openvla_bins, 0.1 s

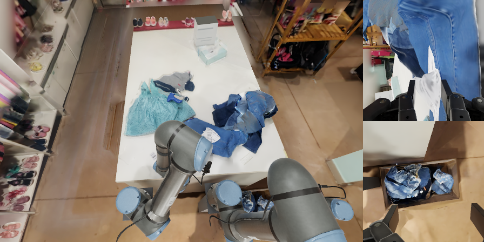R 651 444 961, 5 30 95, 100 -1 -5, 87. L 163 145 1055, 56 -47 68, -21 71 67, 33. Camera 1069, 0 -50 -86

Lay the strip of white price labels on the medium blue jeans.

128 128 128 128 128 128 254 126 130 125 128 128 128 97
